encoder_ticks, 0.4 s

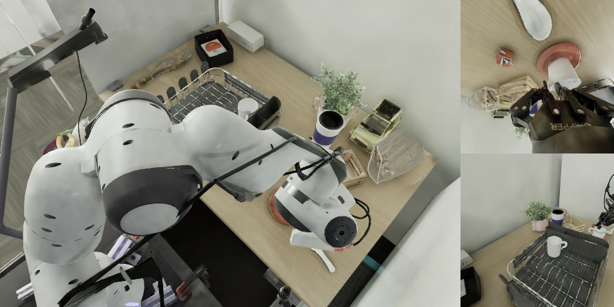R joints -15 27 -15 -120 69 138 -121, 571 -219 292, 44 36 -82, -59 81 4, 27. Camera 134 -315 1168, 38 37 -85, 70 -72 0
1880,2355,1879,685,2831,3613,668,27

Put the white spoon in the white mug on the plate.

1890,2303,1840,661,2765,3615,871,34
